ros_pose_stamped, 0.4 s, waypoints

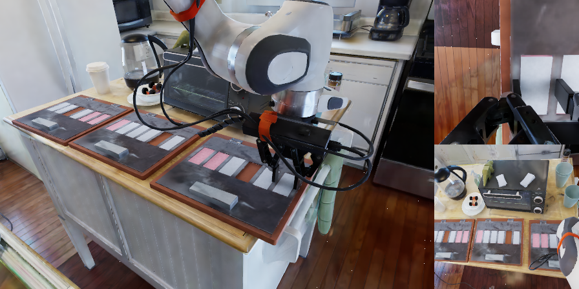R 467 -433 29, -1 0 -100, 1 100 0, 45. Camera 1 -567 410, 71 47 -52, 54 -84 -3
pose: {position: {x: 0.4665, y: -0.4330, z: 0.0287}, orientation: {x: -0.006, y: -1.000, z: 0.000, w: 0.005}}
gripper: {position: 0.0447}

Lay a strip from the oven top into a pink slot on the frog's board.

pose: {position: {x: 0.4665, y: -0.4336, z: 0.0285}, orientation: {x: -0.006, y: -1.000, z: 0.000, w: 0.002}}
gripper: {position: 0.0314}
